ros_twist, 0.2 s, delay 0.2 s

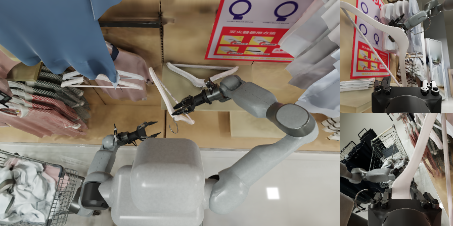R 385 -46 245, -25 84 -48, 84 -5 -53, 46. L 345 38 89, 28 -93 25, -95 -30 -2, 65. Camera -9 -47 1312, 34 2 -94, 2 -100 -1

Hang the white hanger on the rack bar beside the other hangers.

right_twist: {linear: {x: -0.025, y: 0.046, z: -0.013}, angular: {x: 0.26, y: 0.00, z: 0.00}}
right_gripper: {position: 0.000}
left_twist: {linear: {x: 0.000, y: 0.000, z: 0.000}, angular: {x: 0.00, y: 0.00, z: 0.00}}
left_gripper: {position: 0.065}
